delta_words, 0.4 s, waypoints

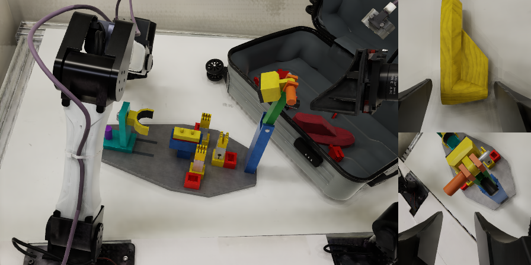R 265 403 437, -78 44 44, 61 43 66, 41. L -151 675 763, -48 56 67, 87 19 46, 77. Camera 710, 10 76 64, 99 -13 0

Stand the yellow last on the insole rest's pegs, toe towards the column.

R right 10 up 47 tipaway 31 ccw 28 tipright 15 open 9 L right 2 down 2 away 4 tipaway 1 cw 1 tipright 1 open 1
